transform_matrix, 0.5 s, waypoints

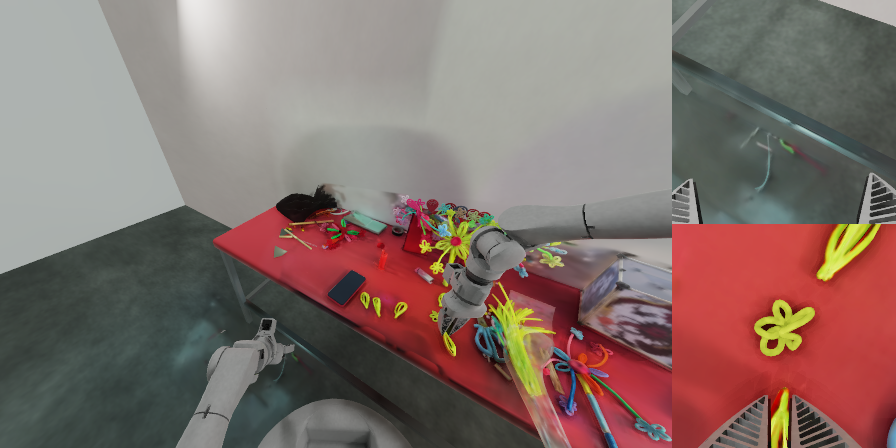R 404 -322 26, -1 1 -100, 4 -100 -1, 13. L 438 245 -195, 50 3 -87, 2 -100 -2, 119. Base. Camera 46 28 646, 83 1 -55, 3 -100 3
right matrix: 0.999 0.038 -0.012 0.404 0.038 -0.999 0.006 -0.322 -0.012 -0.006 -1.000 0.026; gripper: 0.013
left matrix: 0.866 0.016 0.499 0.438 0.003 -1.000 0.028 0.245 0.500 -0.023 -0.866 -0.195; gripper: 0.119
base: 0.000 0.000 0.000

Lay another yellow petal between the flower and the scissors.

right matrix: 0.999 0.042 0.001 0.404 0.042 -0.999 0.002 -0.322 0.001 -0.002 -1.000 0.018; gripper: 0.027
left matrix: 0.866 0.016 0.499 0.438 0.003 -1.000 0.028 0.245 0.499 -0.023 -0.866 -0.195
